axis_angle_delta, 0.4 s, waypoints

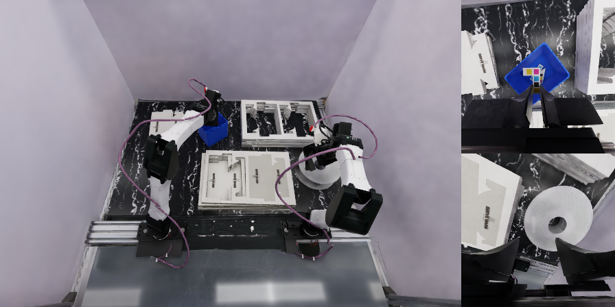R 261 -353 139, 39 17 -91, 39 -92 0, 88. L 486 113 141, 66 -2 -75, -5 -100 -1, 15. Camera -191 35 956, 52 -2 -85, 0 -100 2

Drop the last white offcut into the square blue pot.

right position: 0.0 0.0 0.0; gripper: 8.8
left position: 0.0 -0.1 0.5; rotation: -0.60 -0.68 -0.42 1.4; gripper: 0.0
